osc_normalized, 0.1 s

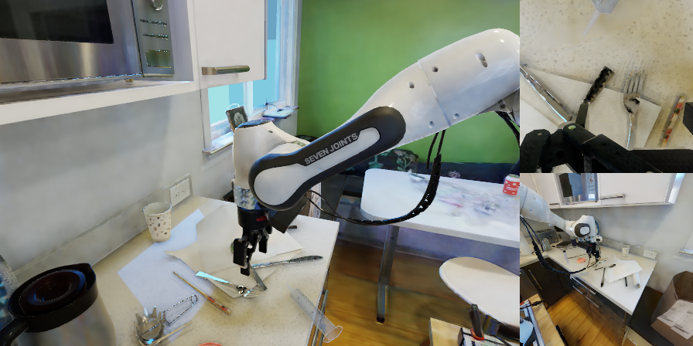R 592 5 95, 0 -1 -100, 3 100 -1, 87. Camera 331 530 556, 40 -84 -36, -91 -42 0

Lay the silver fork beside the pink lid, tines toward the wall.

[0.033, 0.003, -0.015, 0.000, 0.000, 0.000, -1.00]
